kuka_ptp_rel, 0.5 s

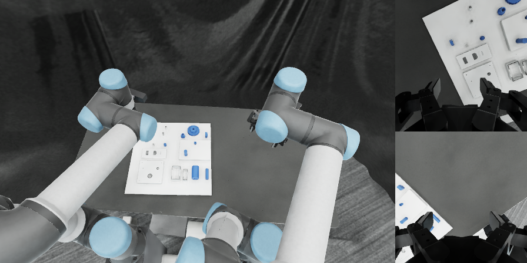R joints -204 -117 116 -90 -89 17, 332 -250 311, 1 1 -100, -66 -75 -1, 85. L joints -200 -103 121 -109 -90 2, 407 247 224, 2 0 -100, -37 -93 -1, 60. Camera -114 -31 1032, 54 2 -84, 4 -100 0

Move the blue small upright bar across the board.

L: PTP_REL {A1 1.72, A2 15.38, A3 1.58, A4 -16.39, A5 -0.21, A6 -14.98}
L: GRIP(30.0)
